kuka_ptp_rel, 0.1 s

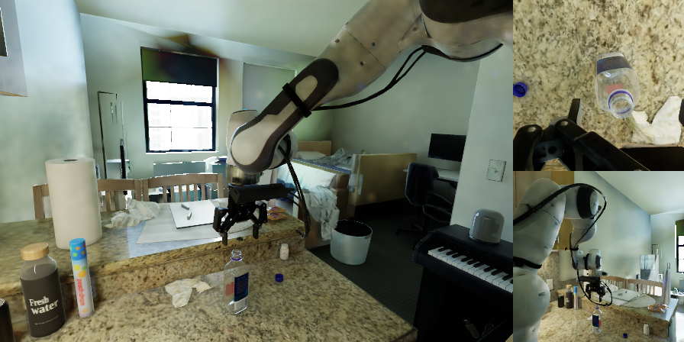R joints -9 21 28 -119 -13 138 28, 557 186 217, -1 1 -100, -1 100 1, 89. Camera -15 469 541, 85 -48 -19, -49 -87 3

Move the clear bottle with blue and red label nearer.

; hold
